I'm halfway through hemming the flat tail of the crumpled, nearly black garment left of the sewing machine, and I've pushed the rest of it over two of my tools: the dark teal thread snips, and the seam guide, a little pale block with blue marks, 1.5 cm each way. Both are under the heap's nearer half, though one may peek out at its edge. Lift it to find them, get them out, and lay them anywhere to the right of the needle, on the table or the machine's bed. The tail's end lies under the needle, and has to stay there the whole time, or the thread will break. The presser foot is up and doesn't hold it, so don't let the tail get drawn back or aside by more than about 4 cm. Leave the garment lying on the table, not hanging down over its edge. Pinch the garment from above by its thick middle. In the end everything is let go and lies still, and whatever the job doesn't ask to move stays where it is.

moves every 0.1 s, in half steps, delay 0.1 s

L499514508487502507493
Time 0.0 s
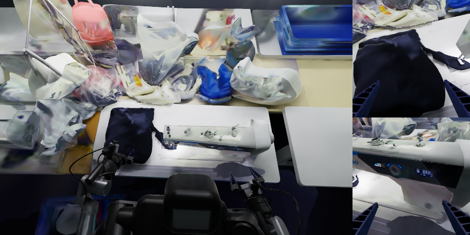C566 R576764296477528593597500524104e588701176 L421763328524556579595503469104e396738213

L497530516475504516493
L498532526472506520489
L500534524469504519492
L500532524471504518488
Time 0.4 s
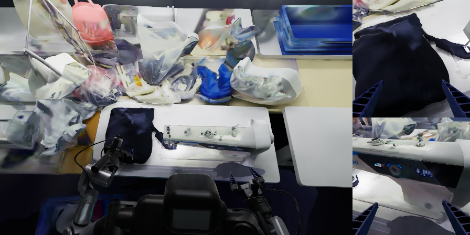C566 R576764296477528593597500524104e588701176 L420769331519571567594507466093e390736226

L500534522471506518492
L498534522469506519488
L498534524469504519492
L498534524471504518488
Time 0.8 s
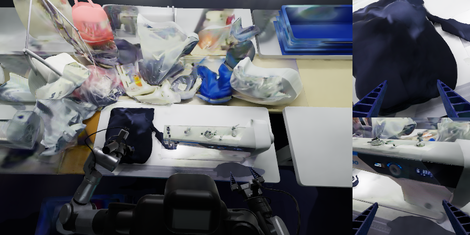C566 R576764296477528593597500524104e588701176 L420776335510586549591512461079e386732247

L496534522471504518492
L496532520471504518488
L498526520477502516492e516470575
L501522516481502512495e511468559
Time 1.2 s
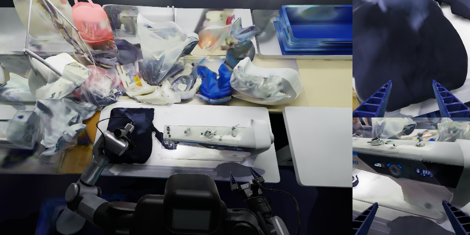C566 R576764296477528593597500524104e588701176 L419783339500595531588514455065e389729265

L495512508489502509500
L496510506491502507492
L498512504491502507492
L500510506492500505495e506478528
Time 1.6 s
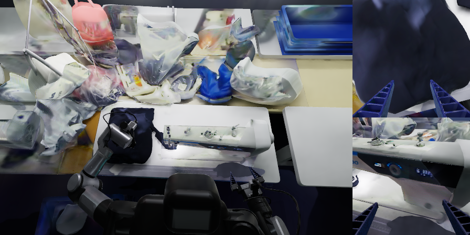C566 R576764296477528593597500524104e588701176 L419785341494597522587516453057e391725273

L498510506492500505500e502472526
L493508509493500507500
L498510506490502505500
L500510504490502505500
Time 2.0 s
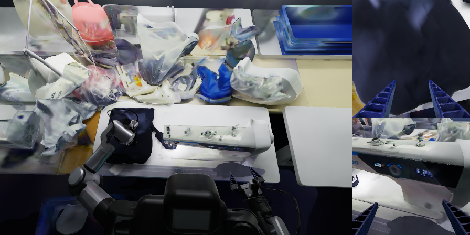C566 R576764296477528593597500524104e588701176 L418787342491598517586516452055e393722278

L500504502e503484514
Le496484506
L496500502
L498502500
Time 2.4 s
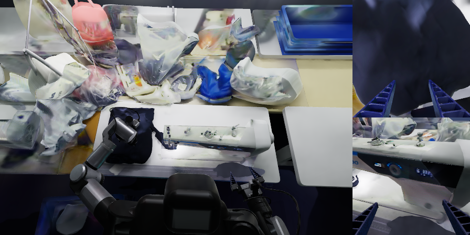C566 R576764296477528593597500524104e588701176 L419788343490599514585516450055e394720281

hold
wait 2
L500504500
L500508500
L498512500
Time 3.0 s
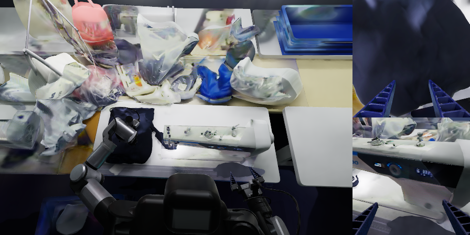C566 R576764296477528593597500524104e588701176 L418789343490598514586516451055e394720281

L500510498
L500510498e492486501
L500510500e492482503
L496508502
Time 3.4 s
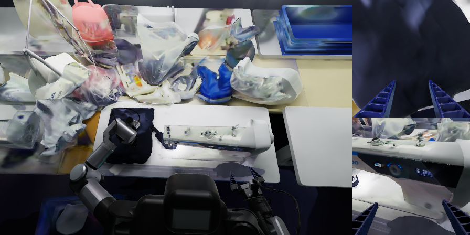C566 R576764296477528593597500524104e588701176 L419791342490599514586515451055e394719281

L500508500
L500508500
L500510500
L500514498
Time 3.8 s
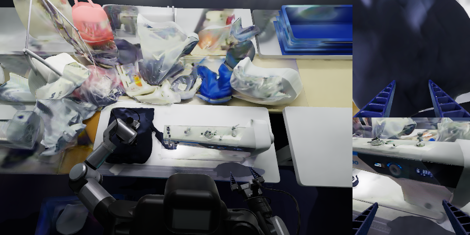C566 R576764296477528593597500524104e588701176 L418792343490598514585516451055e394719281

L500512498
L500512498e496492500
L500500500
L500500500
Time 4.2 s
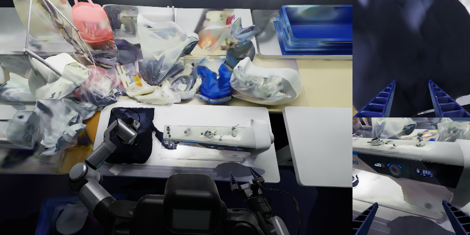C566 R576764296477528593597500524104e588701176 L419793343490598514585516451055e394718281

hold
hold
L500506500
L500508500
L500506500500500500460
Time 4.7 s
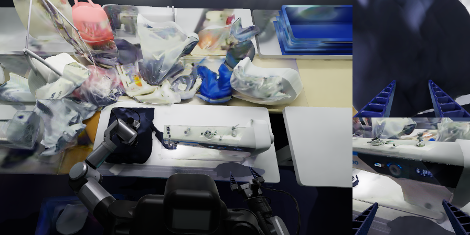C566 R576764296477528593597500524104e588701176 L419793343490598514585516451054e394718282

L500504498500500500460
L504504496500500498460
L504506494500500498477
L504504494498500498490
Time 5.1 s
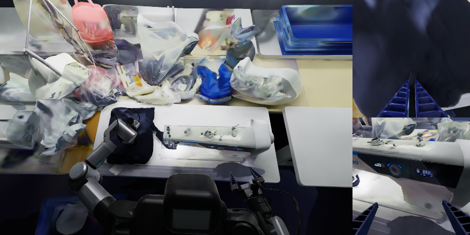C566 R576764296477528593597500524104e588701176 L418793344489598515586517451011e394718282

L504504496498500500490
L504504496498500500490
L502504496
L502504496
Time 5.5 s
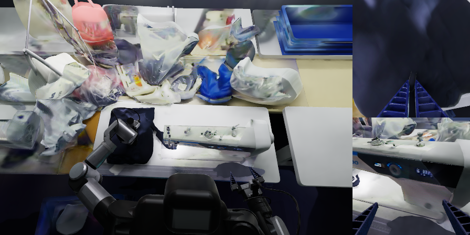C566 R576764296477528593597500524104e588701176 L418793344489598515586517451011e394718282

L502504496
L502504496
L502504496
L502504496
L502504496
L502504496
L502484496
L502466498
L499456512500506500491
L498456526502512500491
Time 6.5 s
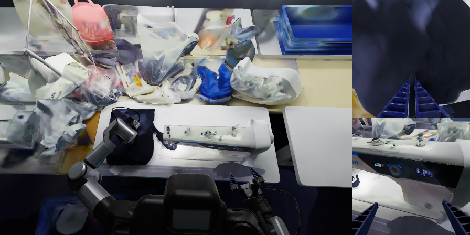C566 R576764296477528593597500524104e588701176 L418790343490599513585516450011e393716282

L498472528504512500491
L498486524502510500491
L498494520502508500491
L501494518502506500491e503484508
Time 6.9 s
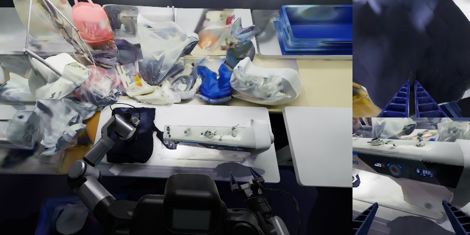C566 R576764296477528593597500524104e588701176 L418786347491599514581516443011e394714284

L501496516502506500491e501484508
L497492516502506500491
L497494516502506500491
L499494514
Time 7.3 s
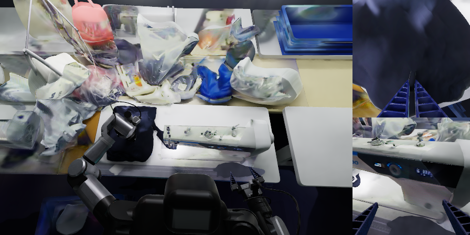C566 R576764296477528593597500524104e588701176 L418786349492599515578515440011e394712285

L501494508
L500496506
L500496506
L500496506
L500496506
L500496504
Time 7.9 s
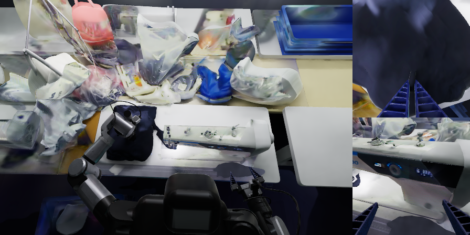C566 R576764296477528593597500524104e588701176 L418786350492599515578516439011e395712285

hold
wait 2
L497496516500510500491
L496496528500516500491
L496498530500514500491
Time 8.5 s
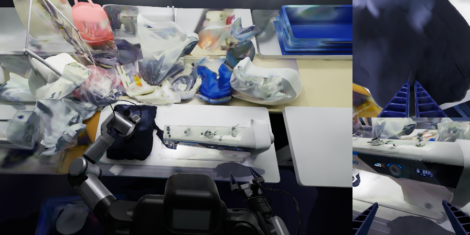C566 R576764296477528593597500524104e588701176 L418785353493598516574516435010e395712286

L497500514498506500491
L497500510498504500491
L497500512500508500491
L497500512500508500491
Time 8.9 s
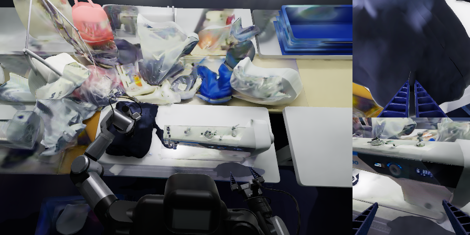C566 R576764296477528593597500524104e588701176 L417784357493598517570516431010e397711288

L499502510498506500491
L501502508498504498491
L501500508500504498491
L499500508500506500491
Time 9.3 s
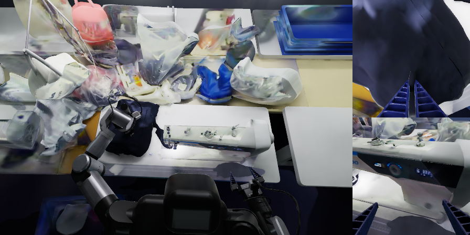C566 R576764296477528593597500524104e588701176 L416784359494598517567516428010e399711290

L501500508
L500502504
hold
hold
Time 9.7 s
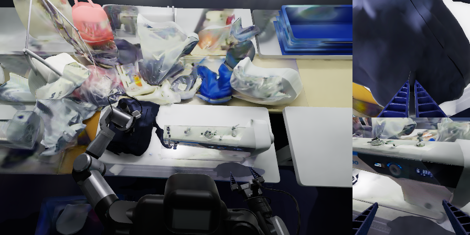C566 R576764296477528593597500524104e588701176 L416784360495598517565516426010e400711290

hold
hold
L507502507500506500491
L511502517500510500491
L514500519500510500491
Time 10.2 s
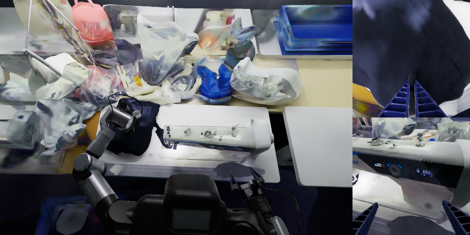C566 R576764296477528593597500524104e588701176 L417784361495598517563516424010e400711291

L509500511
L508500505
L510502503
L512502505
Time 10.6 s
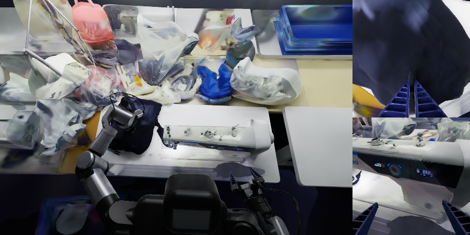C566 R576764296477528593597500524104e588701176 L419784364495598517561516422010e403711293

L512502503
L512502503500502498491
L512502503
L510502503
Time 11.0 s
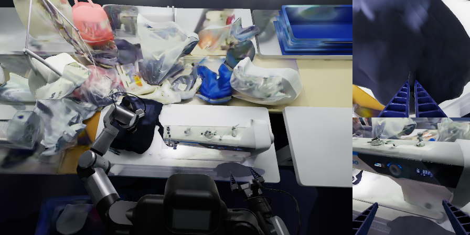C566 R576764296477528593597500524104e588701176 L420785364496598517560516422010e404711294

L508500501
hold
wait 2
L502512500
L502520500
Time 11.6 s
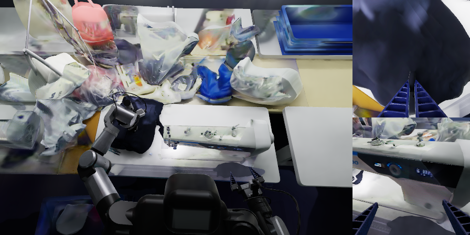C566 R576764296477528593597500524104e588701176 L421785365496598517560516422010e405711294

L500524498
L500516498
L500514498
L500514498
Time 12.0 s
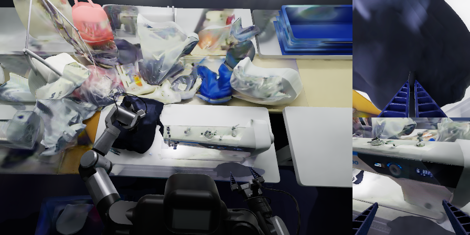C566 R576764296477528593597500524104e588701176 L422788365496598517560516422010e405713294

L500514498
L498514498
L498514498
L498514498
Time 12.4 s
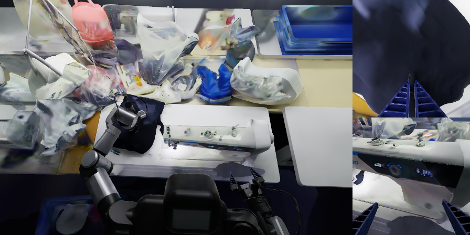C566 R576764296477528593597500524104e588701176 L422790365497598518560516422010e406714294

L498510498
L498506498
L498506496
L498504496
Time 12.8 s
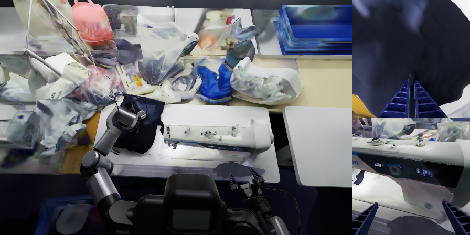C566 R576764296477528593597500524104e588701176 L422791365497598518560516422010e406714294

L498504496
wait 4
L500500500500500500514
L500500500500500500511
L500500500500500500508
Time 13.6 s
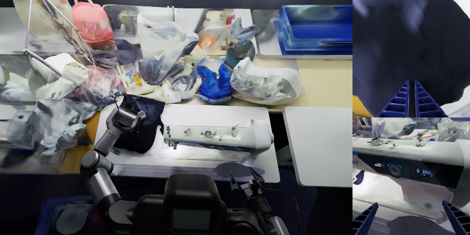C566 R576764296477528593597500524104e588701176 L422792365497598517560516422015e406714294

hold
hold
hold
L498476496486500497500
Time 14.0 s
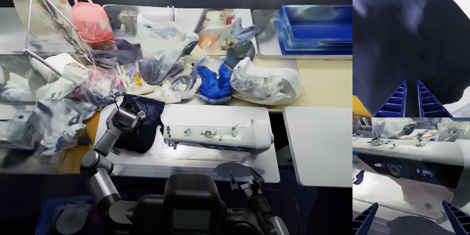C566 R576764296477528593597500524104e588701176 L422792365496598517560516422020e407714294

L493452489471498494500
L481460491482480495500
L473482490496466498500
L464498481500464498500
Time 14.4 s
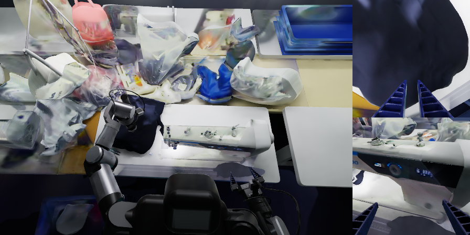C566 R576764296477528593597500524104e588701176 L419786362498600505567504426020e411710298

L464500481500464498500
L464502479500464500500
L466500481500464498500
L462500479500464498506
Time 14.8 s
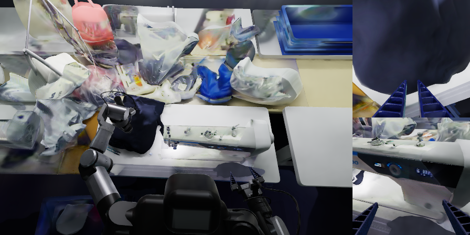C566 R576764296477528593597500524104e588701176 L412786358498600504584504447020e406710295

L462500481500462498506
L464502479498464498505
L464502481500464498500
L462502481500462500500
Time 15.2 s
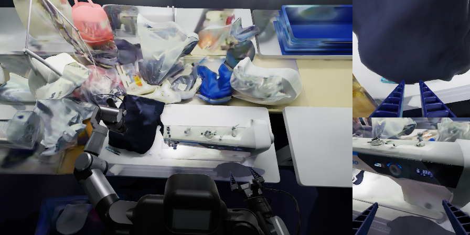C566 R576764296477528593597500524104e588701176 L405787354498600503596502471026e401710291

L462500479500462500500
L464502477498464498500
L462500479500464498500
L462502481500462498500
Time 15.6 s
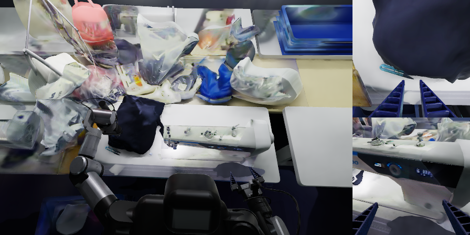C566 R576764296477528593597500524104e588701176 L397787350498600502600502499026e396710288

L462502481500464500500
L464502481500464498505
L462500479500462498505
L464502481500462500505
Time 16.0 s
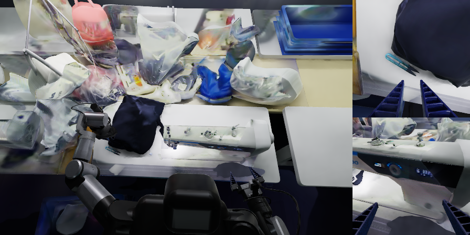C566 R576764296477528593597500524104e588701176 L390787346499600501597501526029e393710284

L465504483500464500500
L469508484500464498500
L469508484500462498500
L473514486500462498500
